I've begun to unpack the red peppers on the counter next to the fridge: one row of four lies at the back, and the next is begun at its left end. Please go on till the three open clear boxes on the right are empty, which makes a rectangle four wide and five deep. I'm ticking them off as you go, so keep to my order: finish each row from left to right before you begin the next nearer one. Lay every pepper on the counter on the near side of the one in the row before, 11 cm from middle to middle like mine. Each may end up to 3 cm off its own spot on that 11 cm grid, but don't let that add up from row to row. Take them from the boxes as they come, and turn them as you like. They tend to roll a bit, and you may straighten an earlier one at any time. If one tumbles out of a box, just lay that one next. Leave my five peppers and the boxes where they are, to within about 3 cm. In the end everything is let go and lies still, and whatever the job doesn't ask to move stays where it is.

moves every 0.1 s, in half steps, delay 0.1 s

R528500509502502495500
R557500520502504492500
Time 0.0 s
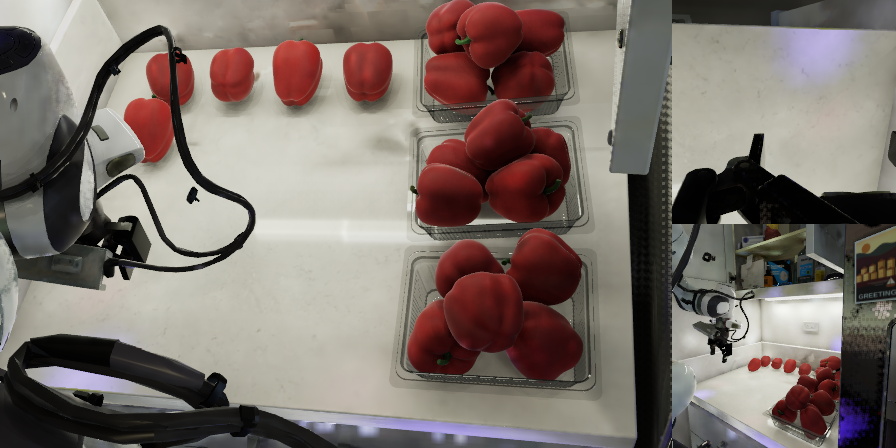C554 R393671365473596505405473513087e448564257

R572500526503506489500
R588498530504508486500
R595496529503506485500
R599496529503506485500
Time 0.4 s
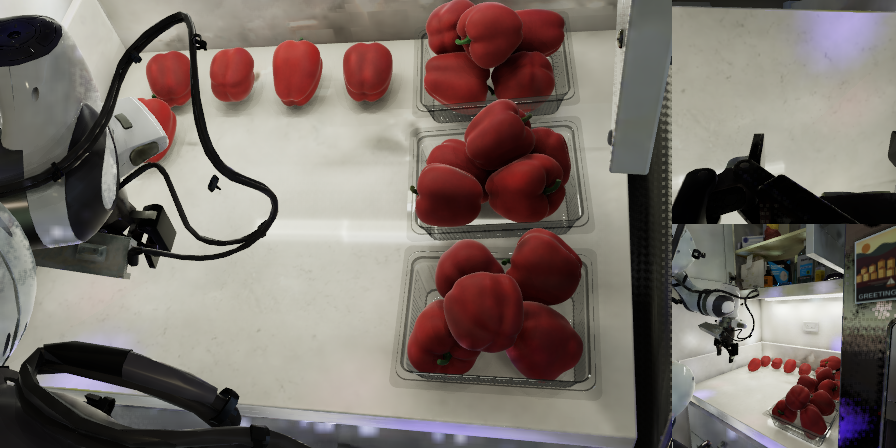C554 R404671369479597507404478516087e448564257

R600494531503508485500
R603492531503508485500
R601492532503508485500
R599490533503508485500
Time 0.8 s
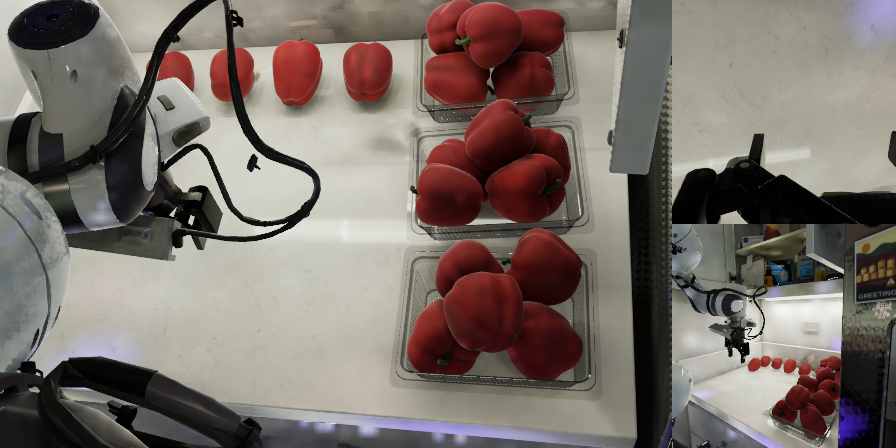C554 R419672374486599510403484519087e448564258

R599490536503508485500
R600490538504508482500
R601492540504508482500
R599494541502508483500
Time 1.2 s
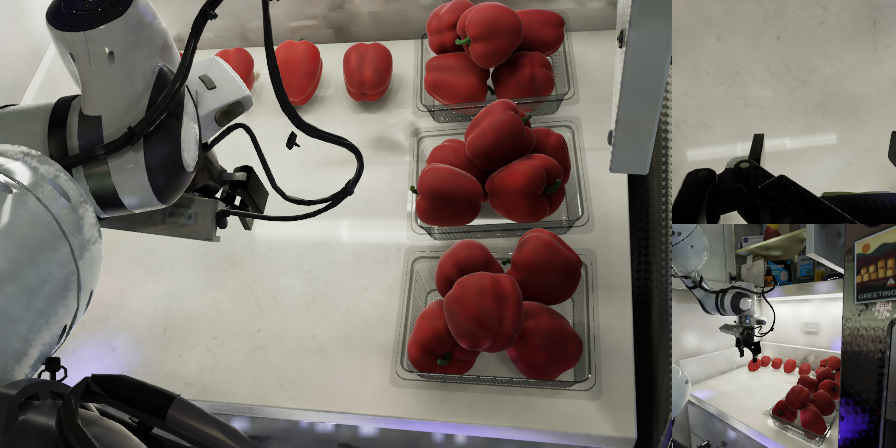C554 R433671378494599512403491522087e449564259

R598494543503510485500
R598496543503510485500
R599496545505510484500
R598496548505510484500
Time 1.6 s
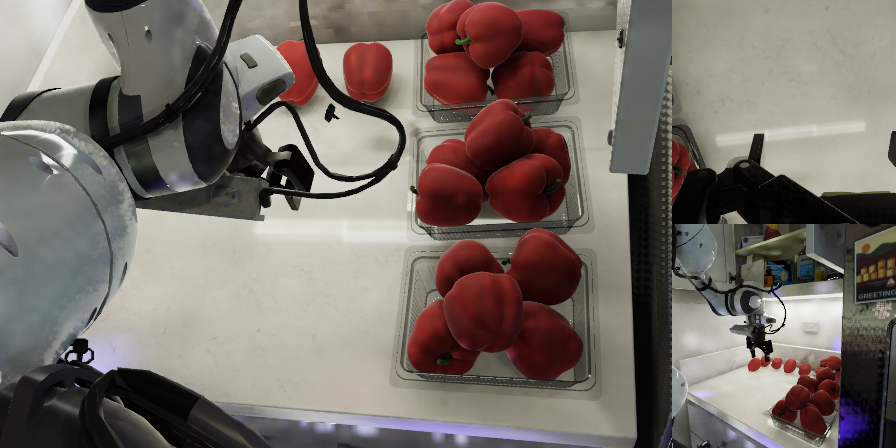C554 R447671382502599513403498525087e449564261

R598496548505510484500
R598494548505510484500
R600494547505510484500
R601494548505510484500
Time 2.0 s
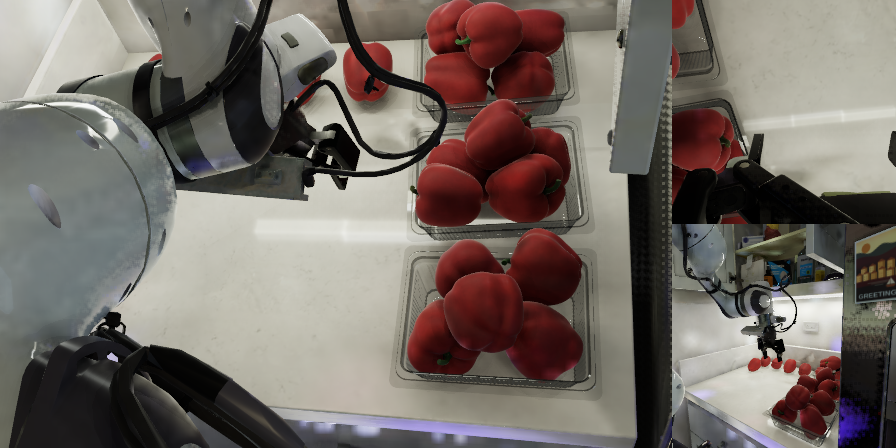C554 R461670387510598515404505529087e450564265

R601496548505510484500
R601496548505510484500
R601496548505510484500
R601496548507510484500
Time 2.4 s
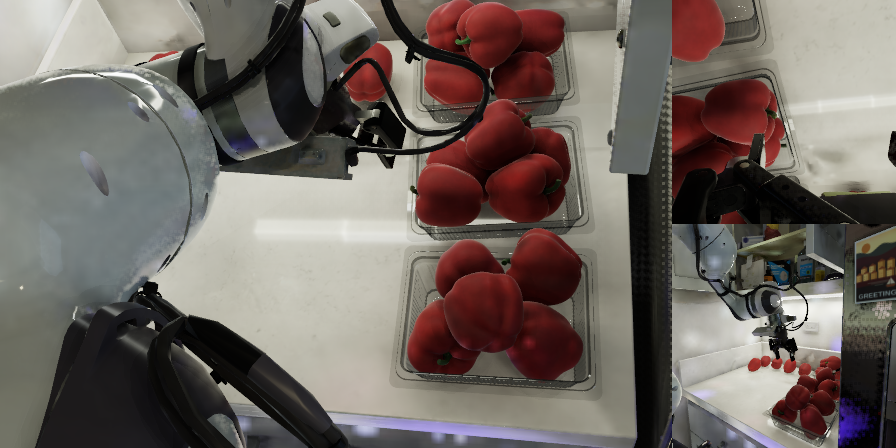C554 R476670392518597516406512532087e452564270

R601496548507510484500
R601496548505508488500
R600496547504506491500
R595494545502504492500
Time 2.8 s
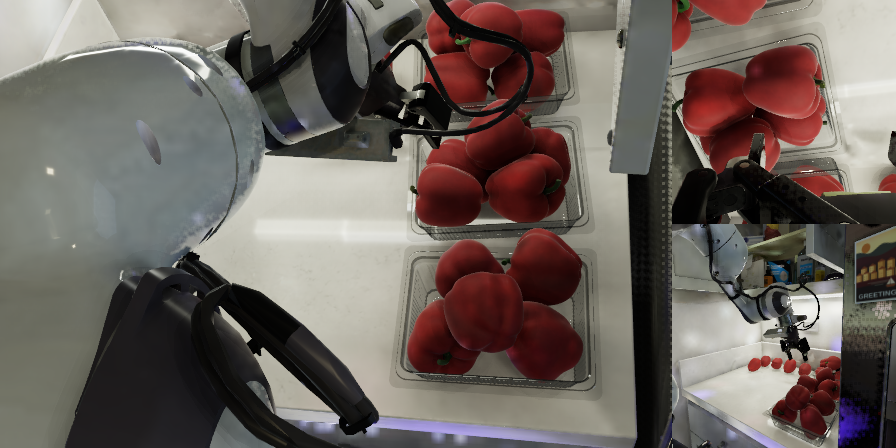C554 R489670396524596517408516537087e455565276

R577494539502502495500
R566494536
R557494532
R551494529
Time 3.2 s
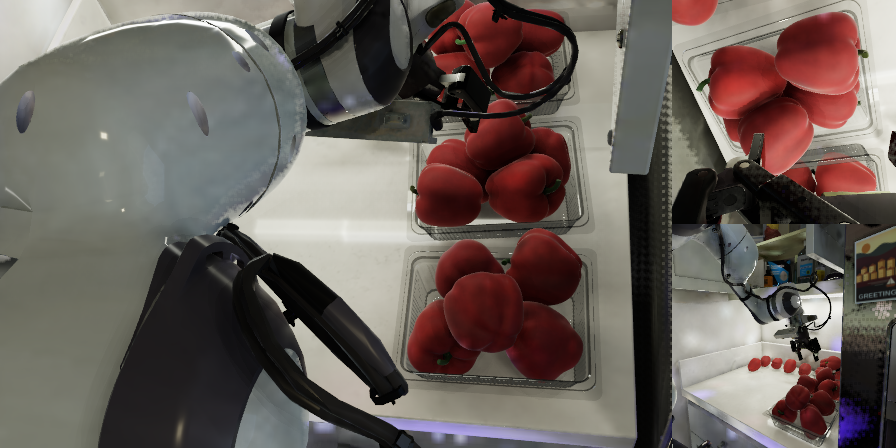C554 R499670400525595517409517539087e457566280

R545494527
R539494524
R533494522
R530494520
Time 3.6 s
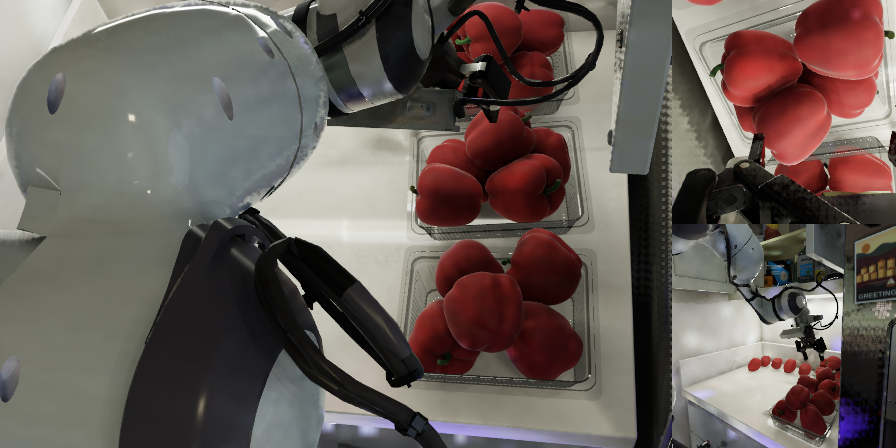C554 R504670402526595517409518538087e458567283

R529496518
R529496518
R525496516
R520494514
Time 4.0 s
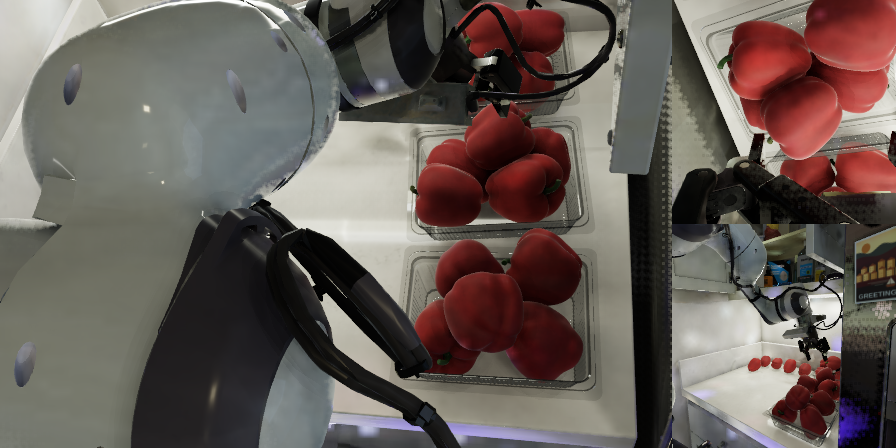C554 R507670403526595517409518538087e459568284

R514494513
R510494510
R509494511
R508494509
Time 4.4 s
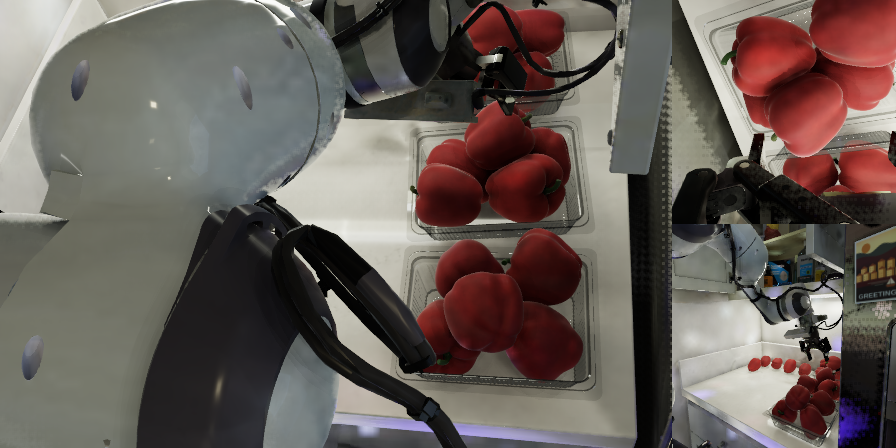C554 R508670404526595517409518538087e459568285

R508496509
R506498506
R502500503
hold
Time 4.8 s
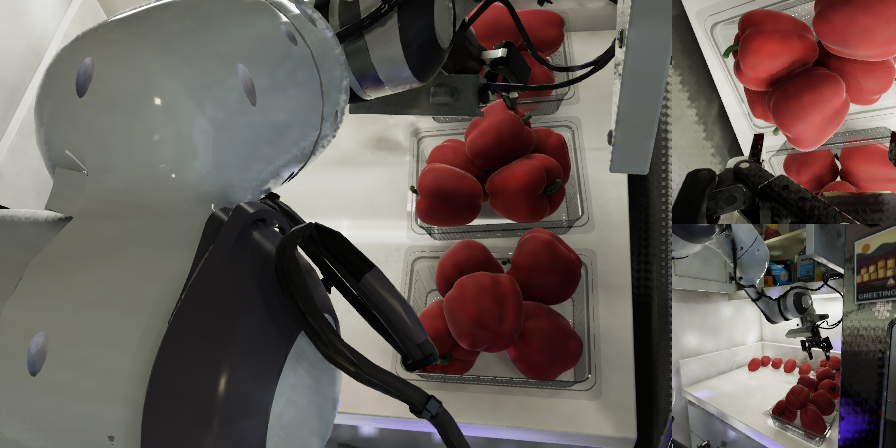C554 R509669405526595518409518538087e460568285

hold
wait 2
R504510502505512497500
R508522507508524493500
R514534508509536492500
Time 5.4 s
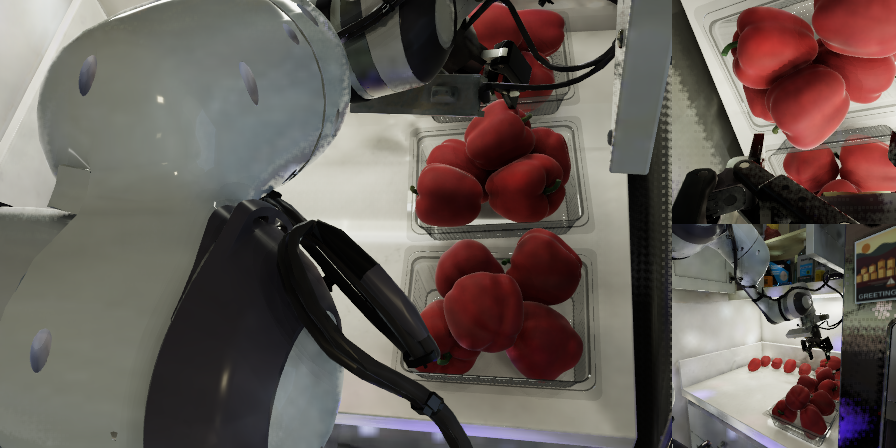C554 R509670406527595518410517541087e460569287

R517542509510542490500
R516544512512546489500
R516542512514546488500
R522550515511534491500
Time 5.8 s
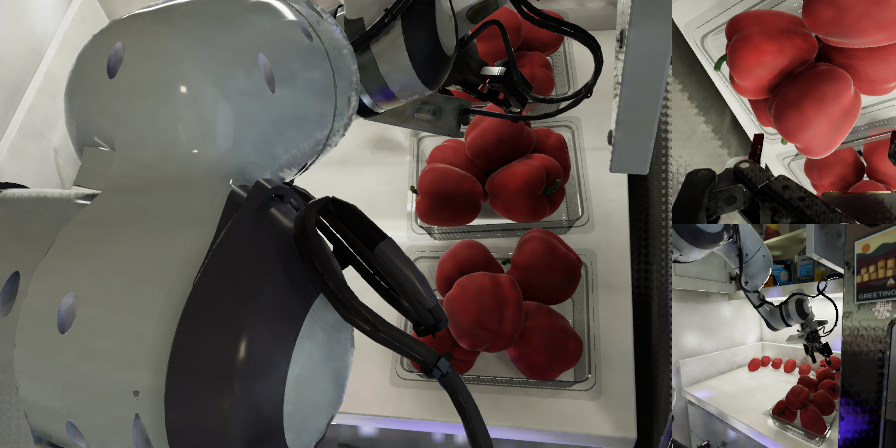C554 R511676407533593517421518559087e461570291

R528560516508522493500
R532562516504512495500
R532562516502508495500
R527552515502504495500
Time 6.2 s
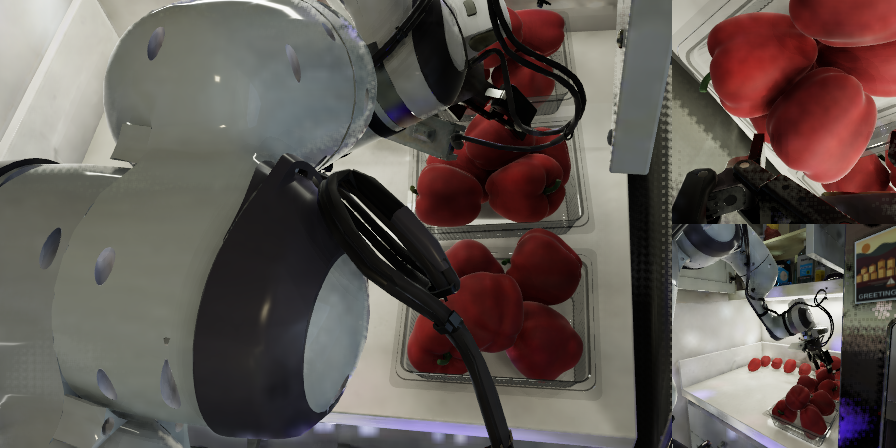C554 R515686408535592516426517565087e463573296

R522542515502504495500
R518528511502504495500
R514518508502504495500
R506506499502504495460
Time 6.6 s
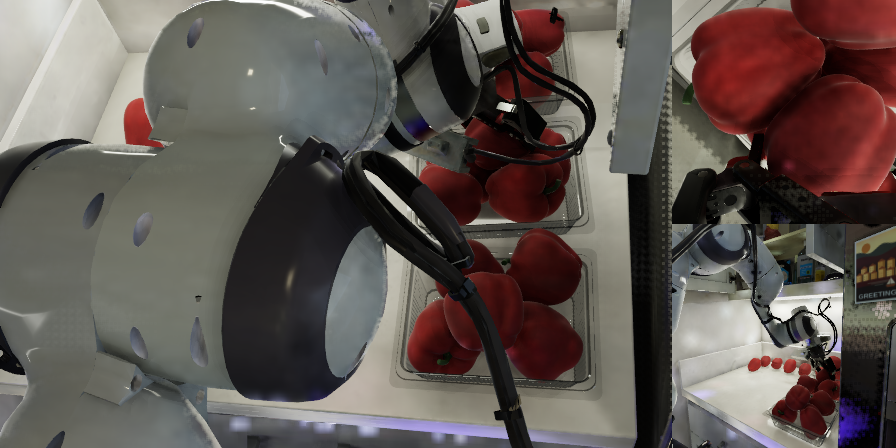C554 R517692410536592516426517565087e464575300

R500496491502504496460
R500494491502502496460
R499494489502502496460
R499494489502502496460
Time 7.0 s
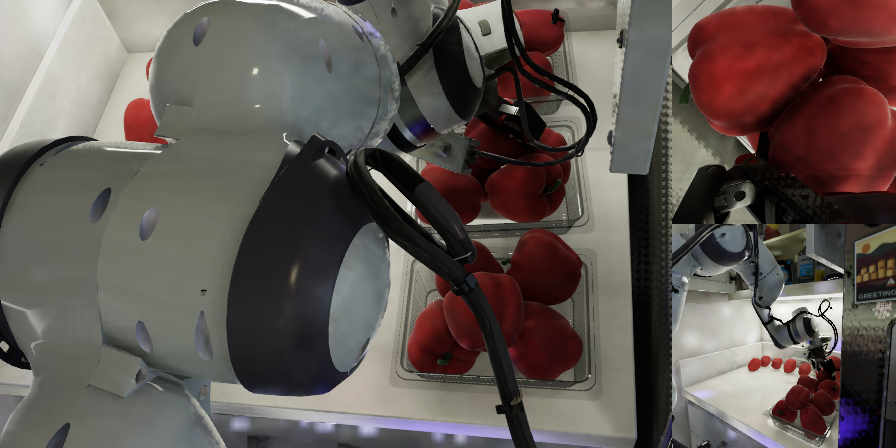C554 R517692410536592516426517565079e464576301

R499494489501502497460
R498494488
R498494488
R498494488
R498494488
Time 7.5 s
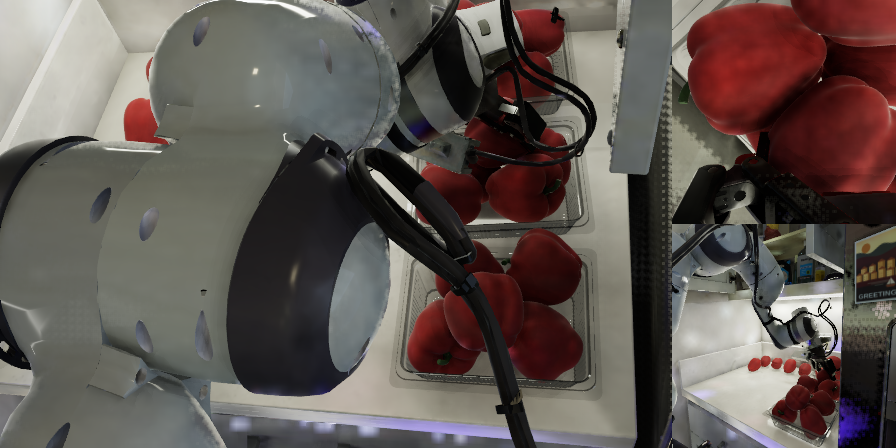C554 R517692410537592516427518566079e464576301

R497496490
R490476487
R487456485
R472426486
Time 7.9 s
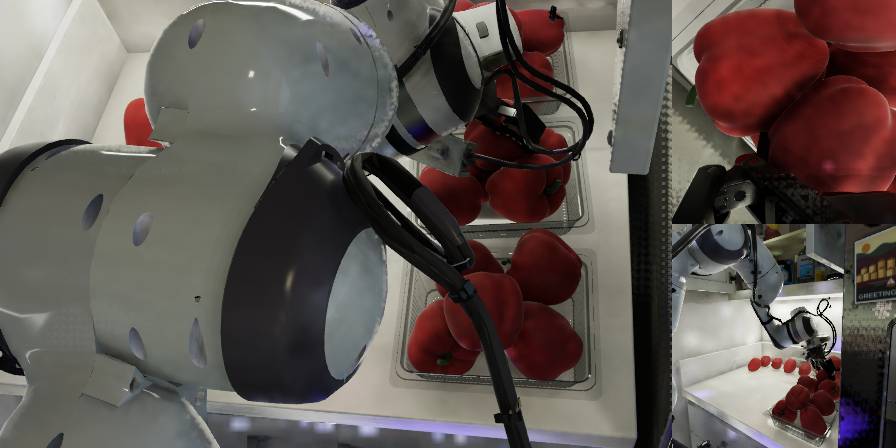C554 R517690409537591517427517566079e463574298

R459404489
R460422490
R467452491
R479484491
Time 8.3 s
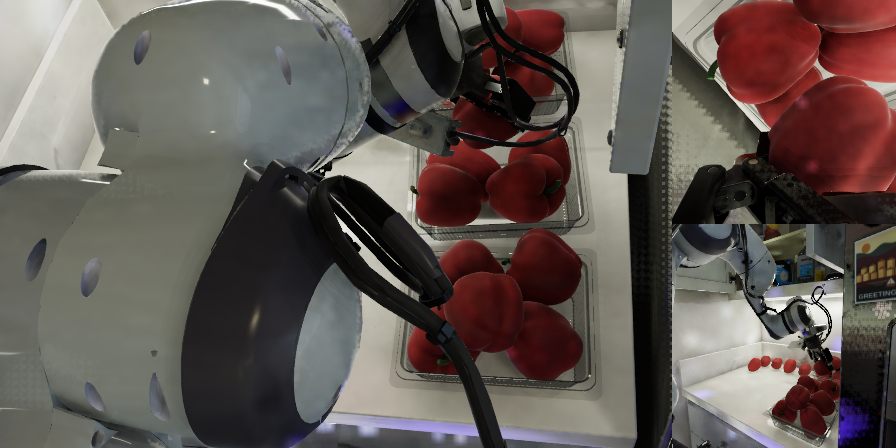C554 R513677408539590518427518566079e461571293

R487504494496502505490
R491510496496502505490
R490508499
R492504502
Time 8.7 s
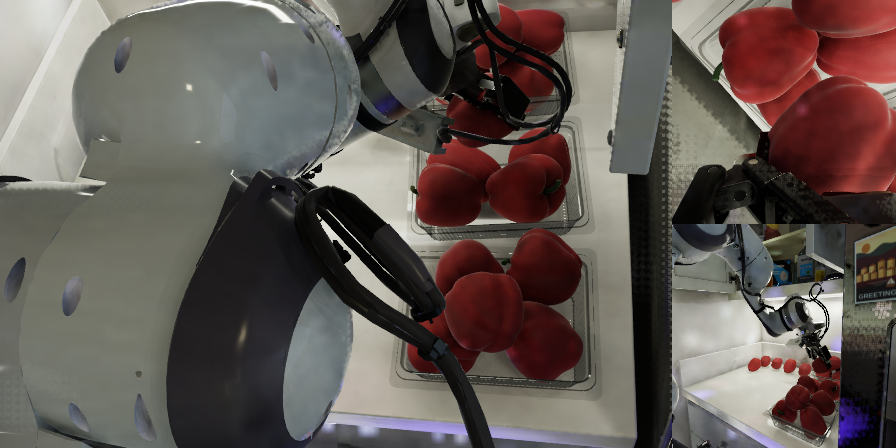C554 R513677407539591517428518567079e460570291

R496502505
R498500505
R501500506
R504498507
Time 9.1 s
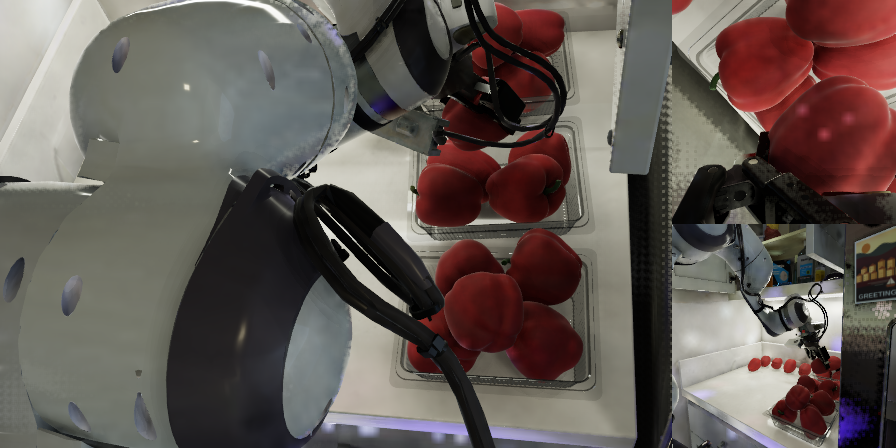C554 R511678406537591516428517567079e460570291

R504498507
R504500507
R503502505
R502504503
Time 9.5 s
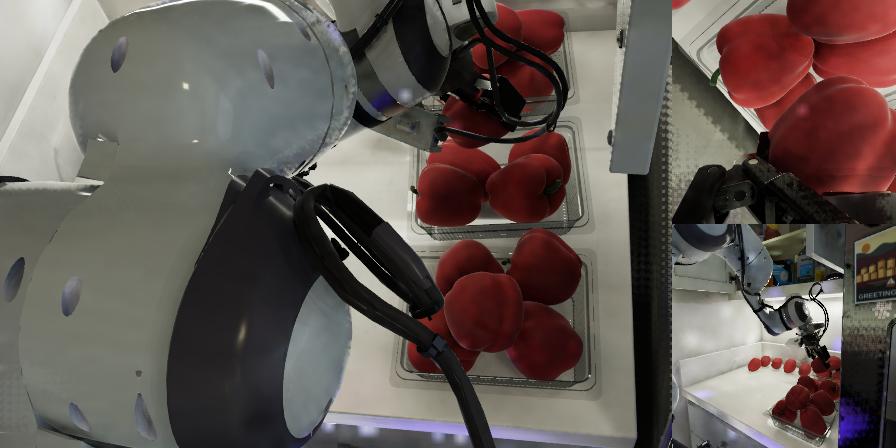C554 R512677407538591517428518567079e460570291

R502504503
hold
hold
hold
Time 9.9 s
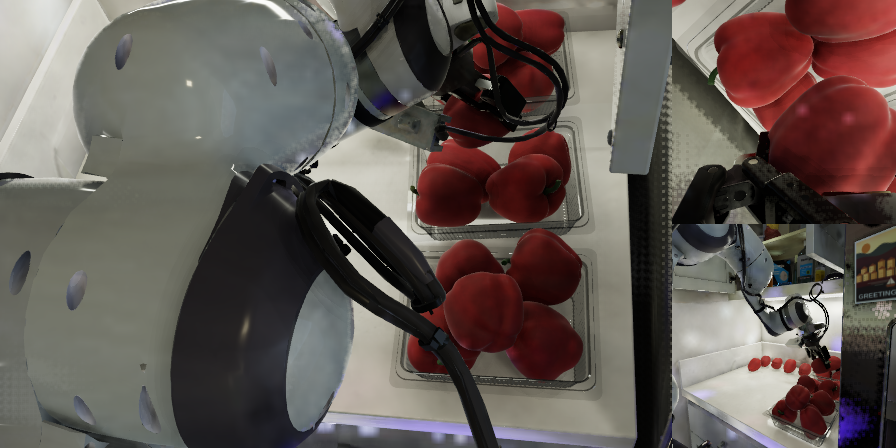C554 R512678408538591516428518567079e460571292

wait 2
R471482498
R442464499
R416468502
R400476502
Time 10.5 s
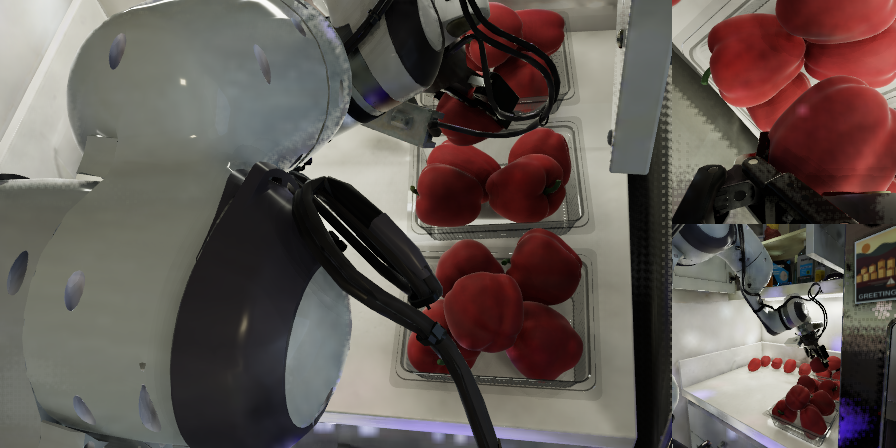C554 R507676409537591516426518565079e459570292

R395490502
R426498496
R432506497
R432512497
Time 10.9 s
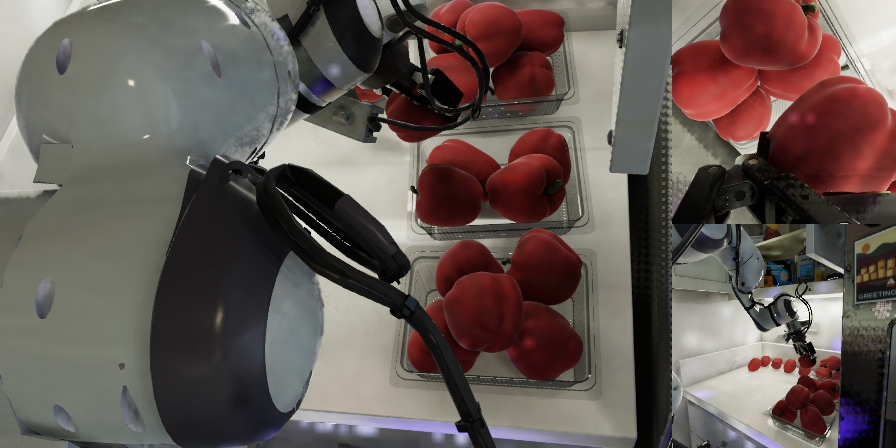C554 R493675411536592516426517565079e457570291

R420516501501504497490
R437516499
R435518502502504495490
R435520507502504495490
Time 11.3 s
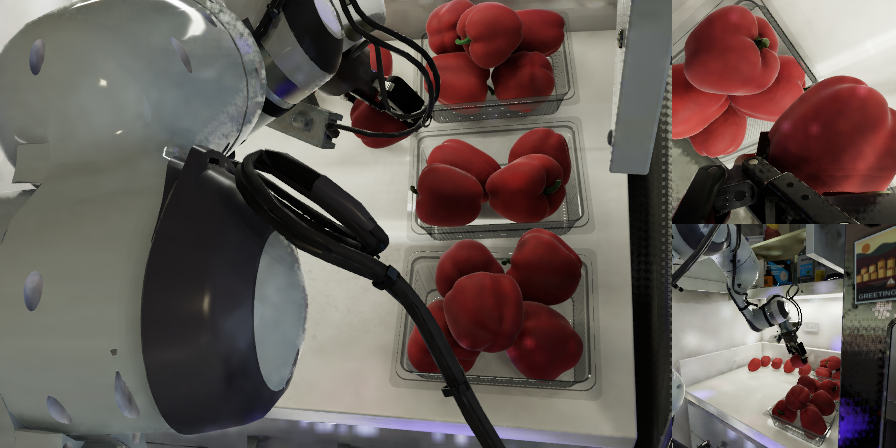C554 R481677412535592516426517565079e454570292

R425522513503504494490
R444516511503504494490
R441516517505504497490
R438516524509504500490
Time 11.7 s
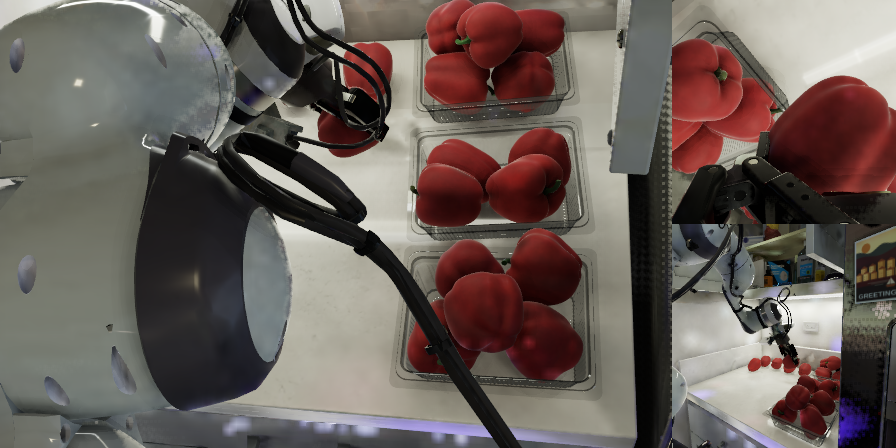C554 R470680413535592516426517565079e452571294

R432516530512504500490
R421520535513502506490
R416522543517500513490
R414524547517500518490
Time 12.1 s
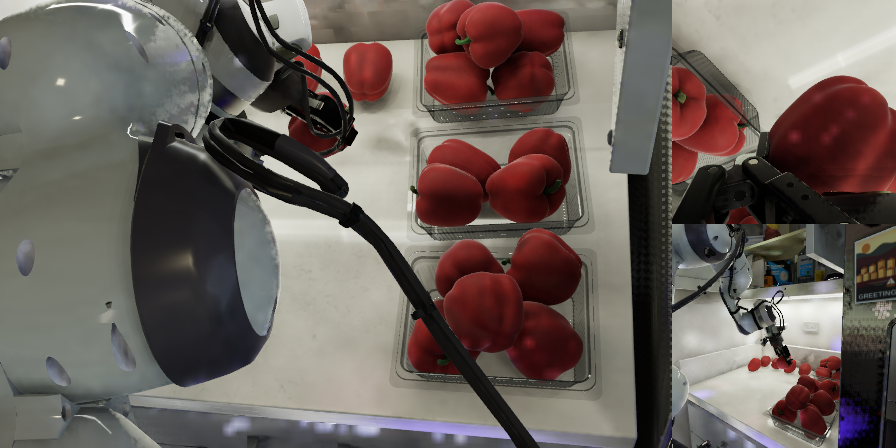C554 R459683417532593520425512565079e451572297

R415526548513500523490
R412526552509500525490
R411526555506498527490
R435520544504498519490
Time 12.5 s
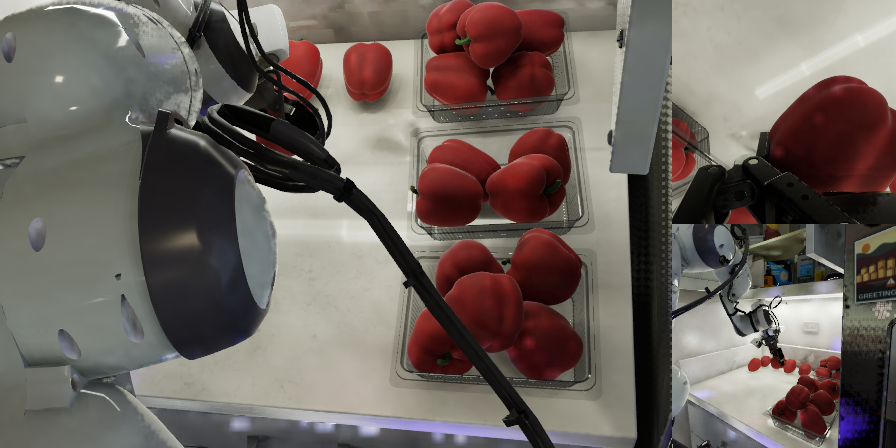C554 R446686422521595523424500565079e450574301

R440520548501496518490
R438522553502496520490
R427524562501494522490
R446520551501496518490
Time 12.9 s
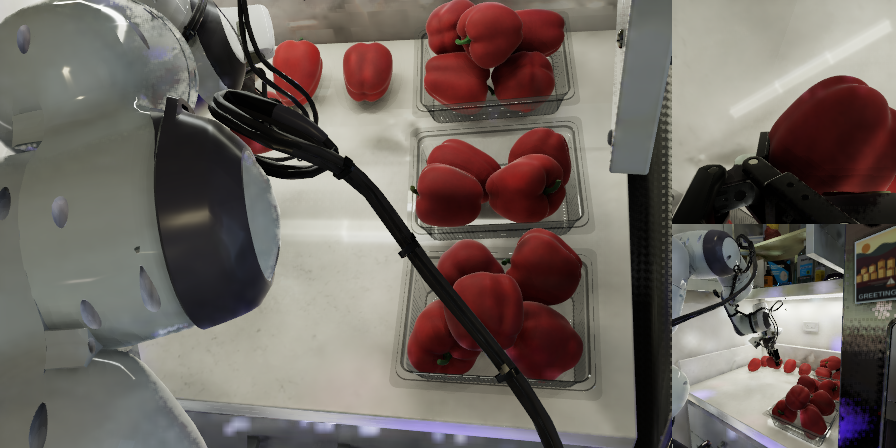C554 R437689428511597523423493564079e449578306

R446524556501496518490
R444526559498496522490
R434528565498496524490
R452524553498498517490
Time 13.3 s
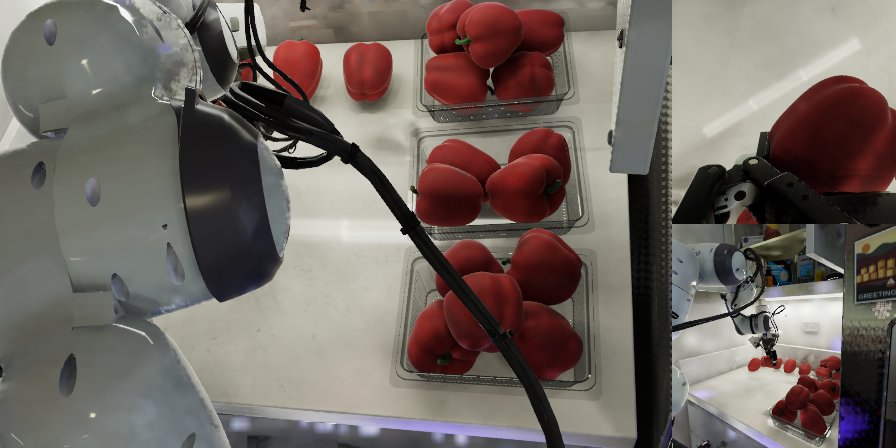C554 R427692435500598522423486562079e449583313

R451534551495498516490
R448542550495496519490
R441546554494496522490
R457536545495498516490
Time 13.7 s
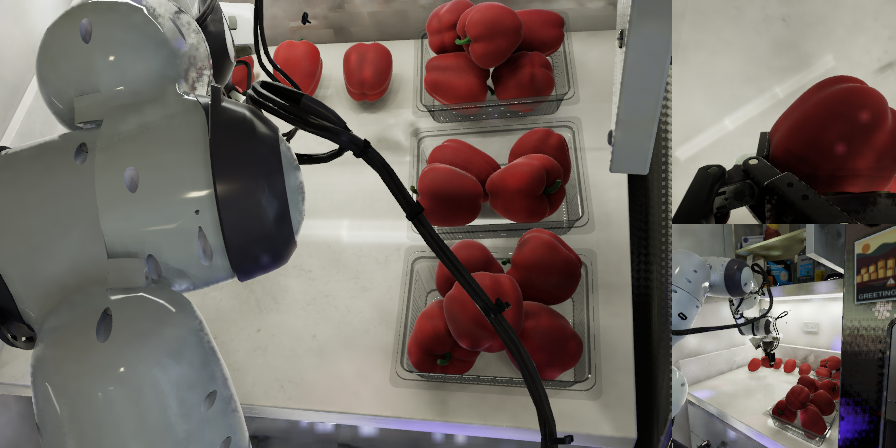C554 R419697441490597520424479561079e450589320

R467542539494498515490
R474544531496498514490
R476542527496498514490
R482536522497498511490
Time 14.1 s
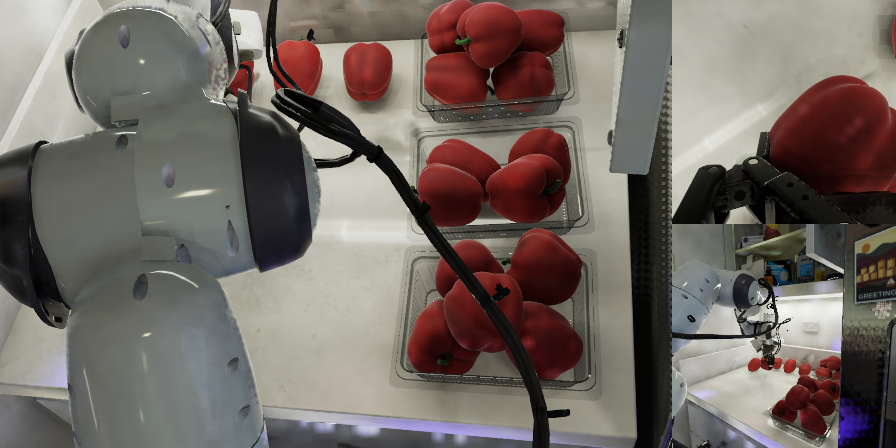C554 R415703445482597517425475561079e451596325

R488532519498500508490
R491528512
R493524508
R494522506
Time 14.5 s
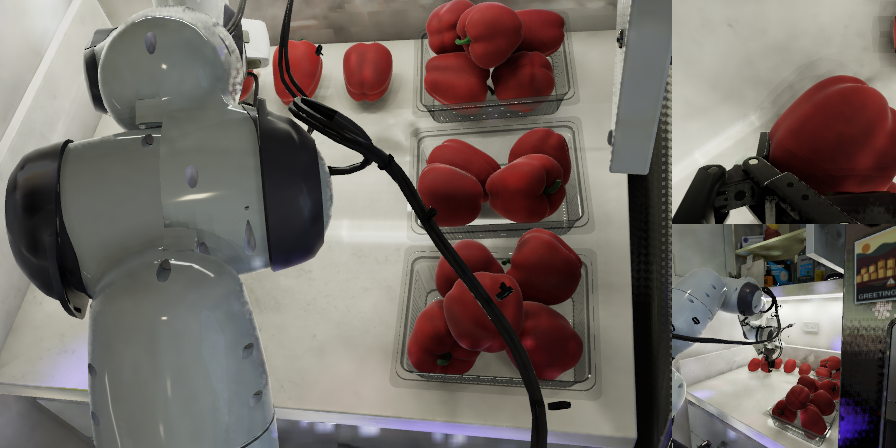C554 R413707447479596516426473561079e451600328

R494516506
R497518506
R497518506
R497520506
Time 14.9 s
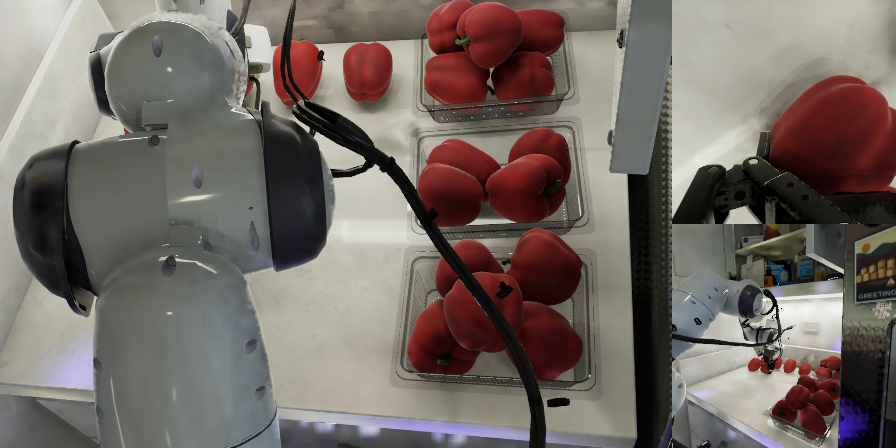C554 R413709447478596516426473562079e451602329

R498518504502500499514
R498518504502500499508
R498518504502500499508
R498518504
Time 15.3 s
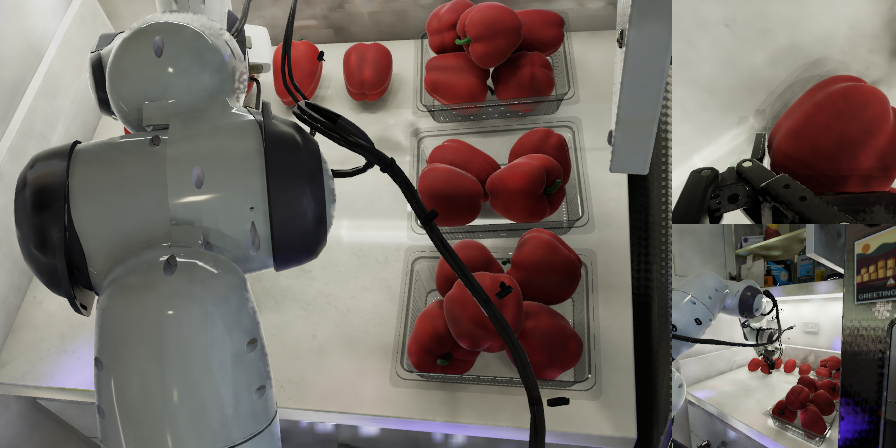C554 R413710447478596515426473562087e451602330

R498512505
R498506508
R498504505
R498502505
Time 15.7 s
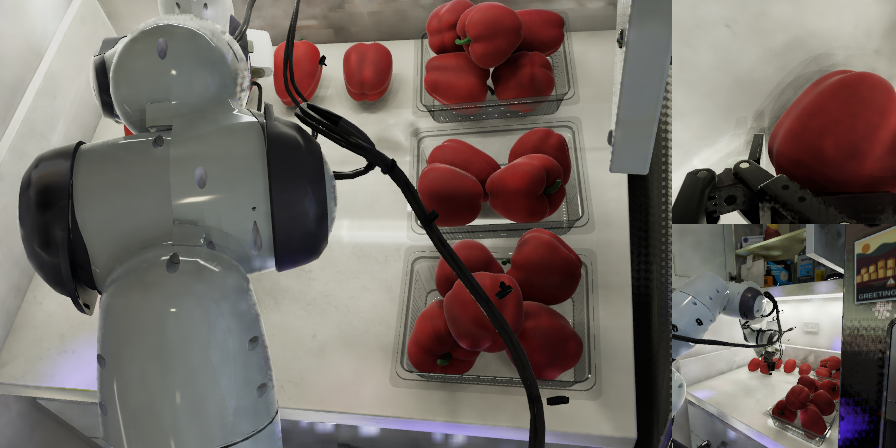C554 R413711448478596516426473562087e451603330

hold
hold
hold
R504502500
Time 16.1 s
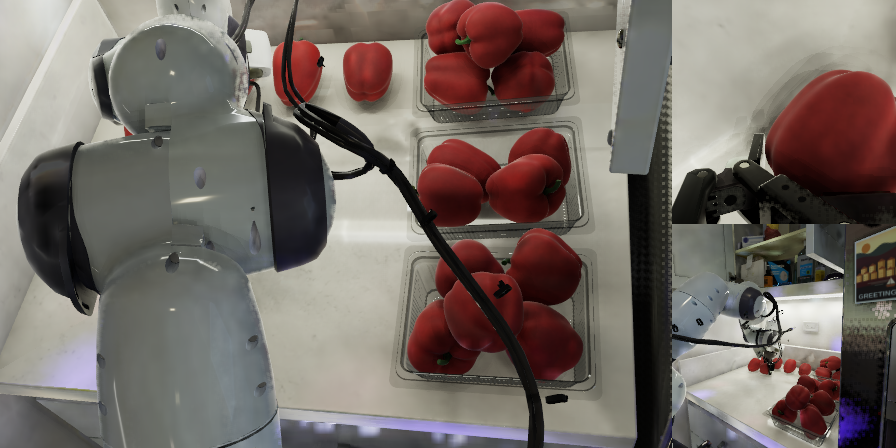C554 R412711448478596516426472561087e451603330

R504502500
hold
hold
hold
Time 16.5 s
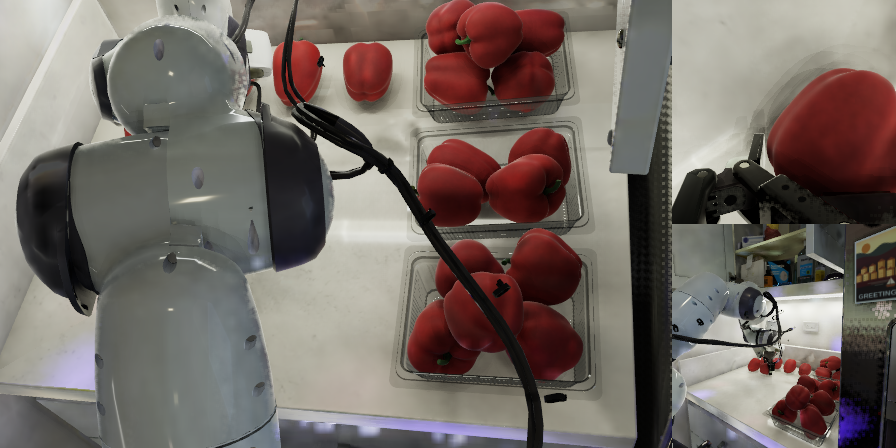C554 R412712448478596516426473561087e451603330

hold
R504480495
R508458493
R522426485502502499500
R535396476503502498500
R548394471513512490500
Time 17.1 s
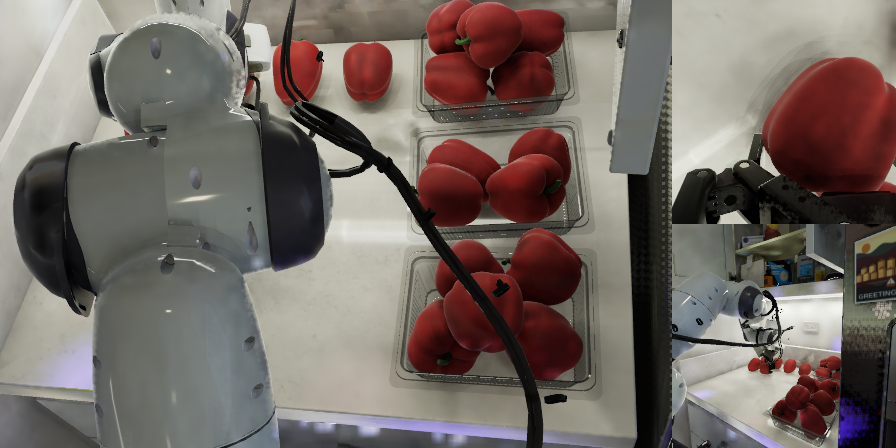C554 R414706450479596520426471561087e451600328

R557404459521520484500
R569422452524530477500
R577438445523536471500
R588448444515542471500
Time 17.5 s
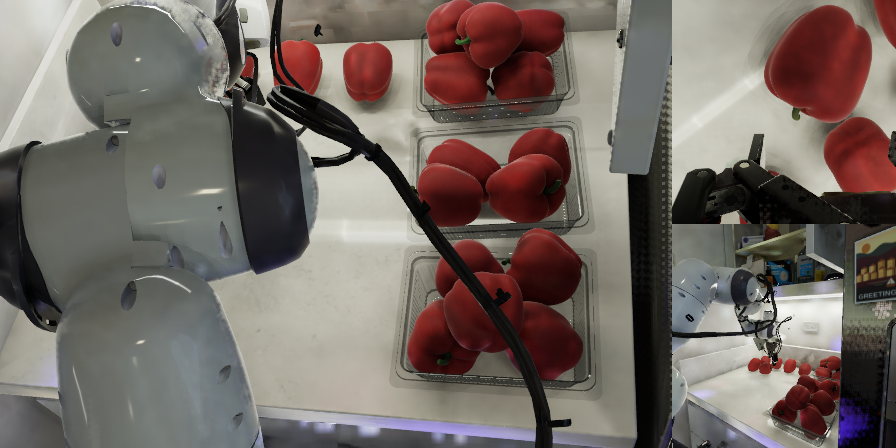C554 R422694450490594533430470565087e449591321

R593452445511544471500
R574462451507534480500
R577466457505536481500
R583472460503538480500
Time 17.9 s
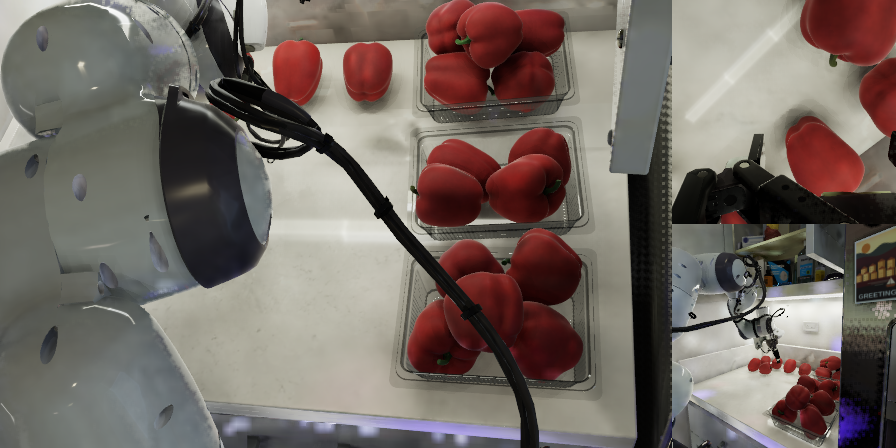C554 R434688447509592538439475575087e445585315

R569478463501532481500
R575478462498534480500
R581476461496538477500
R570478465496532481500
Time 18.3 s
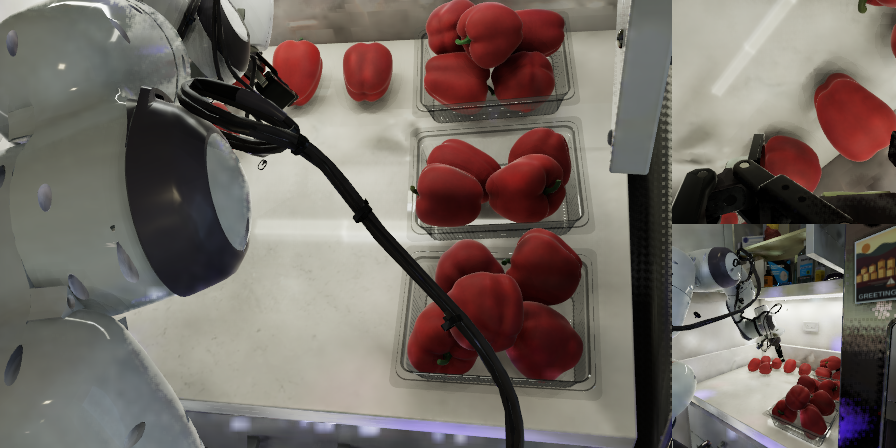C554 R445685446524590537450479584087e443583313

R576474471497536479500
R585472475497538474500
R571476478497532479500
R576478484496534477500
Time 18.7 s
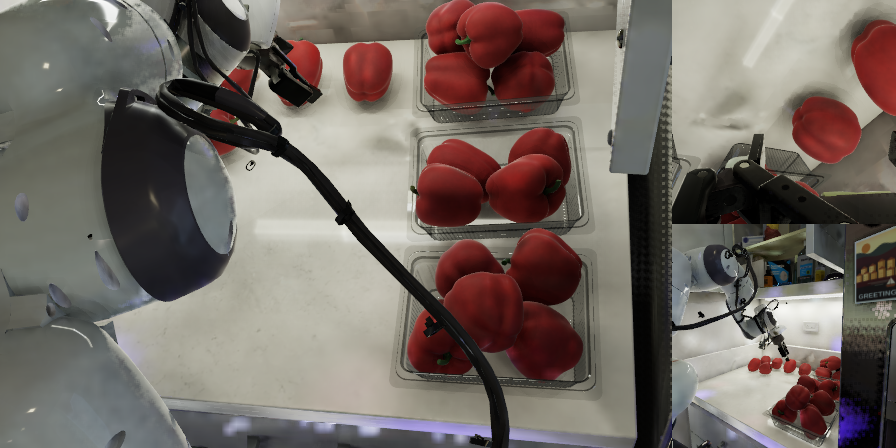C554 R456682443539587531462484591087e441583313

R583482488494538473500
R571488492495532475500
R576490501497532474500
R584492503497532474500
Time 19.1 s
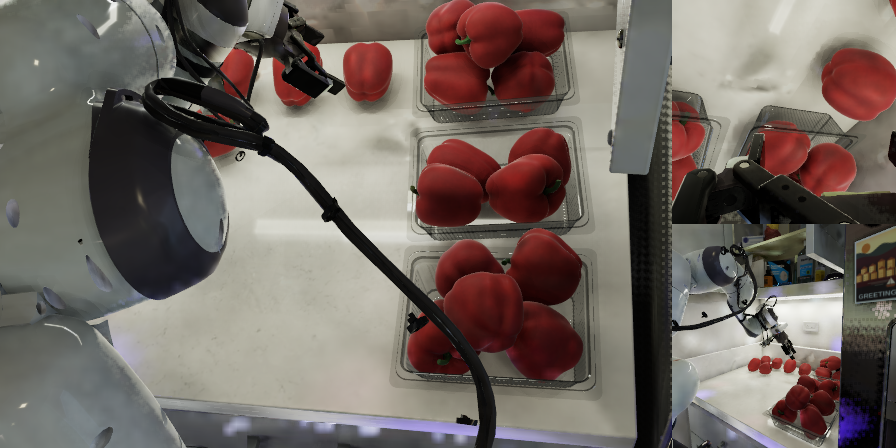C554 R466679442552582523474489596087e439585314

R576494501496528477500
R584492506497520483500
R587492508499512489500
R598490507498508492500
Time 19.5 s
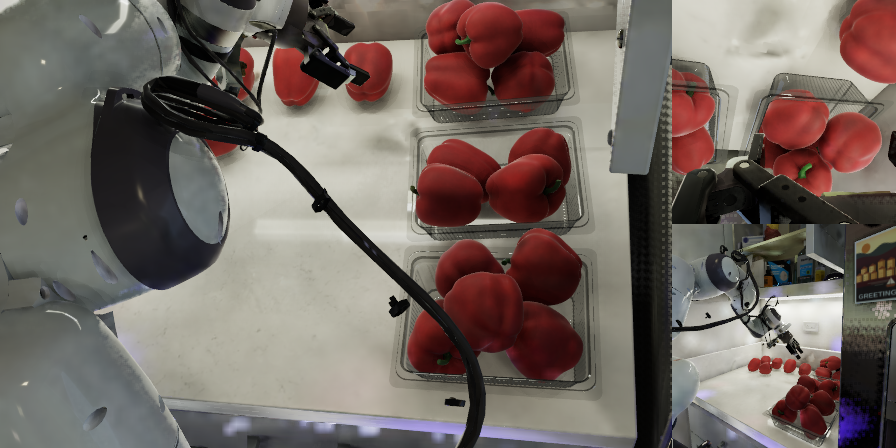C554 R477677443560578517483491598087e439588318

R584492503497506495500
R588494505
R588496510
R591500515
